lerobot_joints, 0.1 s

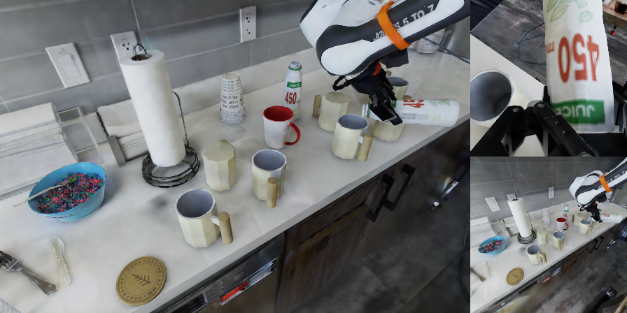R joints 0 16 2 -106 -32 88 -25, 482 -131 149, -47 -53 -70, -62 77 -16, 57. Camera 187 505 521, 67 -36 -65, -51 -86 -5
{"j1.pos": -0.2, "j2.pos": 16.2, "j3.pos": 1.5, "j4.pos": -106.2, "j5.pos": -31.7, "j6.pos": 88.3, "j7.pos": -24.9, "grip.pos": 65}

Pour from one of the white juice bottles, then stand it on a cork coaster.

{"j1.pos": 0.3, "j2.pos": 18.4, "j3.pos": 1.5, "j4.pos": -103.0, "j5.pos": -31.5, "j6.pos": 86.1, "j7.pos": -23.6, "grip.pos": 20}
